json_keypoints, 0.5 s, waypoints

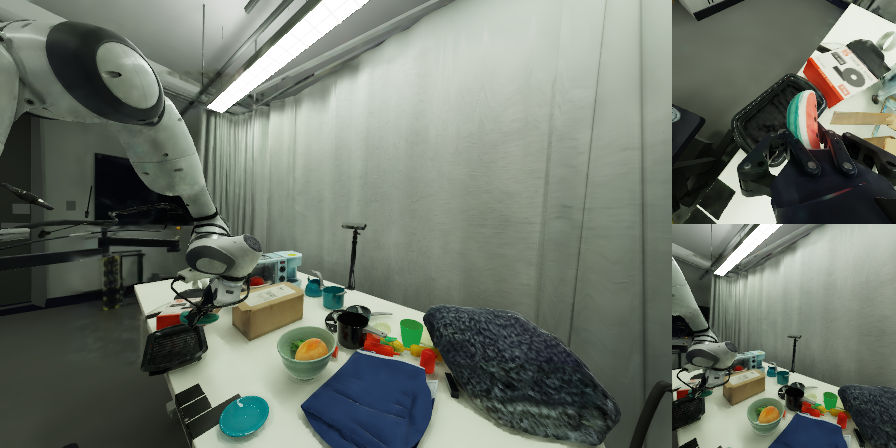R 362 382 99, -26 57 -78, 83 54 12, 45. Camera 178 -393 449, 73 68 -4, 69 -73 3
{"arm": {"points": [393.1, 313.0, 192.0, 334.9, 364.1, 94.7, 388.7, 399.4, 102.7]}}

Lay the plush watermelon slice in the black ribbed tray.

{"arm": {"points": [335.3, 333.0, 154.1, 306.6, 417.0, 72.4, 331.0, 422.7, 73.5]}}
